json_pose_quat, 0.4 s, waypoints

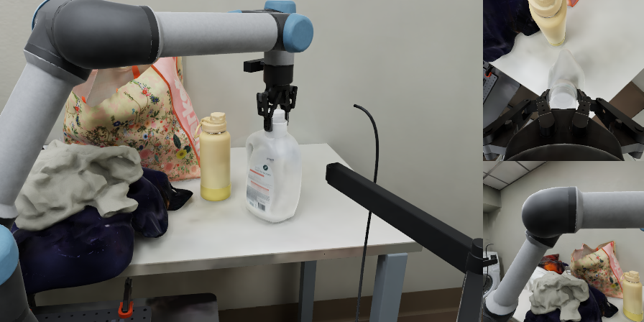R 536 -512 264, 0 0 -100, 71 -70 0, 56. Camera -603 -396 611, 93 -2 -37, -2 -100 0
{"arm": {"position": [0.536, -0.512, 0.264], "rotation": [0.001, -0.922, -0.386, -0.001], "gripper": 0.056}}

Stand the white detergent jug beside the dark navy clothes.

{"arm": {"position": [0.536, -0.512, 0.266], "rotation": [0.001, -0.920, -0.391, 0.000], "gripper": 0.014}}
